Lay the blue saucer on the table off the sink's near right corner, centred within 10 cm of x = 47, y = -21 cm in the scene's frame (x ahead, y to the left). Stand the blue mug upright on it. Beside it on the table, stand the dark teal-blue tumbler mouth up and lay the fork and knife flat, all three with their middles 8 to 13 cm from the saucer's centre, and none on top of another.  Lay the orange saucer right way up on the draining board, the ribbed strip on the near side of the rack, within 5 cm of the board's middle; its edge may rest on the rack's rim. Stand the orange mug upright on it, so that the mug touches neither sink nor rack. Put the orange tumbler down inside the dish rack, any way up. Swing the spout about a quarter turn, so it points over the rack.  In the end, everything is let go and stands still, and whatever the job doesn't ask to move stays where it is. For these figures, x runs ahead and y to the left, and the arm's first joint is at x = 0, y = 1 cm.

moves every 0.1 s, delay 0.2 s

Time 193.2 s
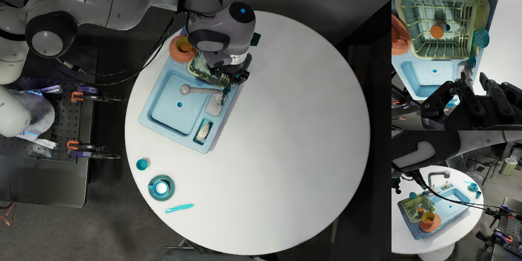C585 R523836317494594465591491460033e410746340

R507506501498500498500
R507506501498500498500
R506506501
R506504500
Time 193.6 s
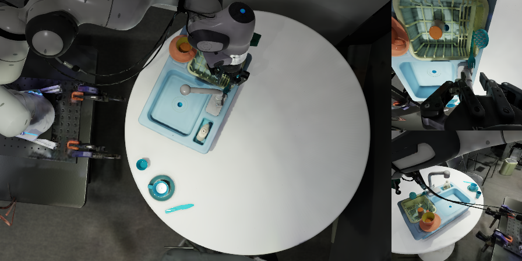C585 R524837317495594465591490460033e410747340

R504502500
R503500500
R503498501
R502497501
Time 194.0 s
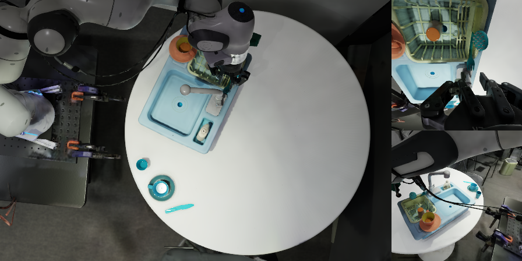C585 R525838316496593464591489460033e410748341

R501498501
hold
hold
hold
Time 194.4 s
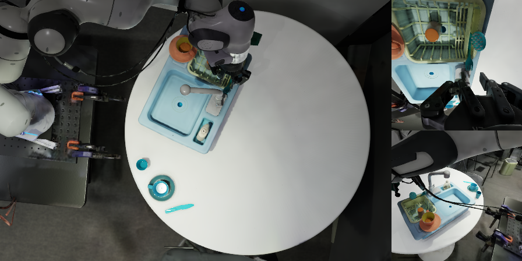C585 R526838317497593464591488461033e411748341

hold
R500510498500499501500
R500518496
R501518497
R502520495
R503520496501497499500
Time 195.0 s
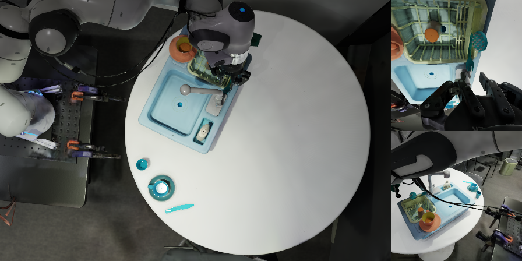C585 R525840316495593463591489460033e411749341

R503519496501497499500
R502518497502497499500
R501516497502497500500
R500514497502497500500
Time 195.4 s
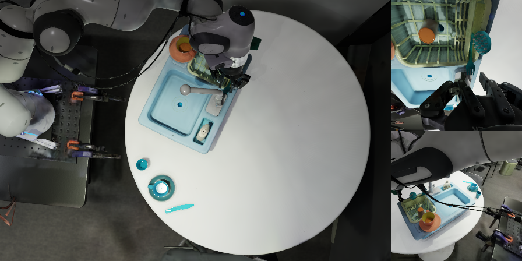C585 R526845314496592462591488460033e412752342

R499513498502497500500
R499513498503497500500
R499512498503497500500
R499510499503497500500
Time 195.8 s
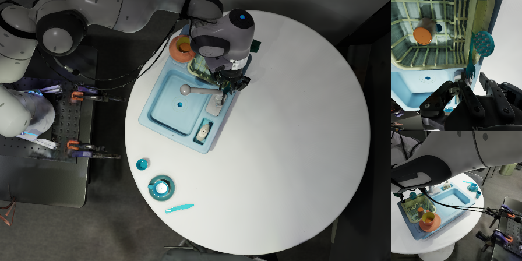C585 R526848313496592461591488460033e413754342

R499507499502496500500
R499505500502496500500
R499504501503496500500
R498504501503496500500
